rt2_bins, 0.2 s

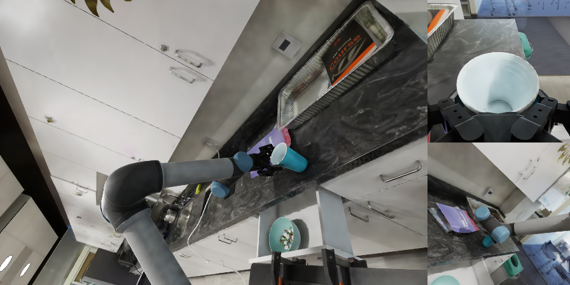R 554 29 294, 5 -84 -54, -100 -6 0, 85. Camera 57 -530 733, 59 78 -21, 23 -41 -88

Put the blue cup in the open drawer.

0 128 128 137 128 128 128 1
